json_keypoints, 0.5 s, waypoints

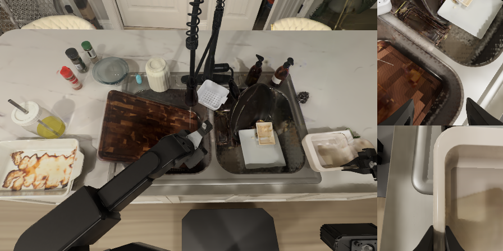R 288 -297 260, 6 48 -87, 99 8 12, 10. L 347 232 336, 35 -45 -82, -79 -62 0, 50. Camera 132 270 950, 43 -1 -90, -1 -100 1
{"right": {"points": [280.2, -354.4, 365.1, 272.9, -297.9, 258.5, 302.4, -295.4, 261.9]}, "left": {"points": [305.2, 285.7, 435.1, 319.5, 210.4, 336.4, 374.4, 253.3, 336.2]}}

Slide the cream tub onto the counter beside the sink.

{"right": {"points": [272.7, -434.8, 357.4, 273.4, -378.7, 250.9, 293.3, -378.4, 253.0]}, "left": {"points": [304.0, 286.0, 435.2, 318.2, 210.6, 336.5, 373.2, 253.7, 336.2]}}
